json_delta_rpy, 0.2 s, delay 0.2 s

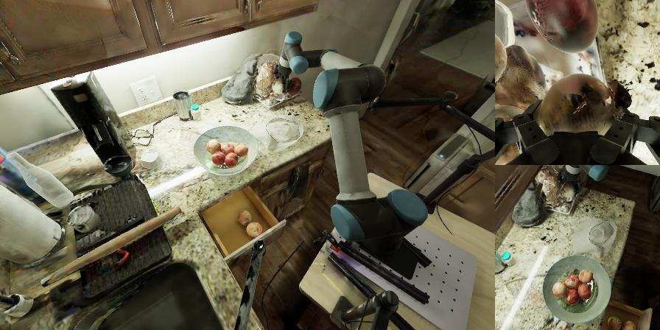R 760 -450 111, 20 -9 -98, -88 42 -22, 77. Camera 153 578 832, 41 -49 -77, -77 -64 0

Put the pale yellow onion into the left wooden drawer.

{"arm": {"position": {"x": 0.0, "y": -0.3, "z": 0.7}, "grip": 0.73}}
